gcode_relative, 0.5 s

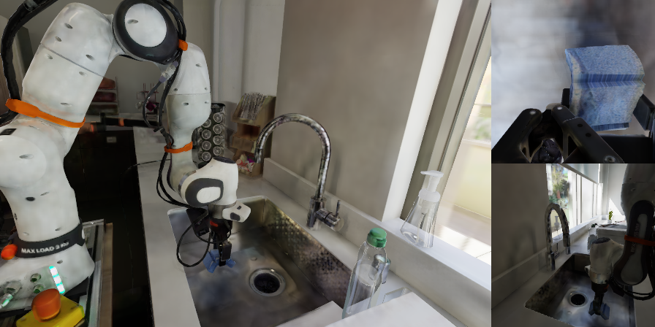R 418 3 -101, -3 0 -100, 5 100 0, 64. Camera 169 -626 455, 44 84 -31, 89 -45 6

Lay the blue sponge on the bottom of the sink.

G91 G1 X0.2 Y-1.6 Z-29.5 A0.3 B0.3 C0.0 S63.6
